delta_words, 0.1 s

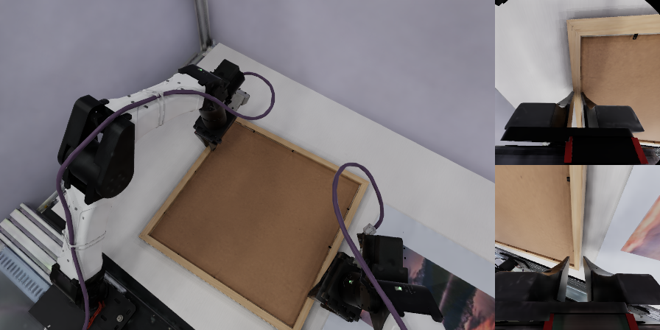R 153 709 56, -23 94 25, 80 33 -50, 31. L -95 730 436, 3 98 20, 84 8 -54, 16. Camera 756, 0 89 45, 100 0 0

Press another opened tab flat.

R down 2 tipaway 0 open 2 L right 9 down 17 near 13 tipnear 4 cw 1 tipright 2 close 16
